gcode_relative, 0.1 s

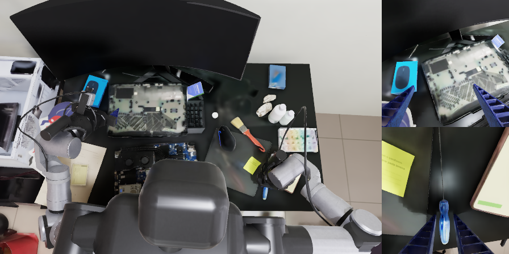R 202 -356 15, 0 0 -100, -16 -99 0, 32. L 441 311 220, 78 -23 -59, -29 -96 -1, 103. Camera 37 -34 1210, 32 1 -95, 6 -100 1

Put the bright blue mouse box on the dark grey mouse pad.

T1 G91 G1 X0.0 Y0.0 Z0.0 A0.0 B0.0 C0.0 S32.7
